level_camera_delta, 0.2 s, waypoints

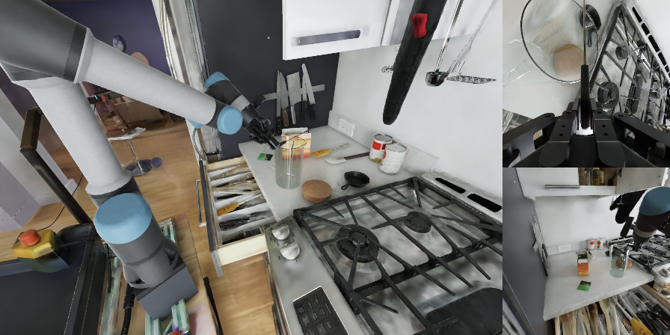R 48 325 641, 63 72 -29, 51 -66 -55, 11. Camera 553, -5 55 84, 100 9 0

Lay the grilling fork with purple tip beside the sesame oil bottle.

R498465517518511498489
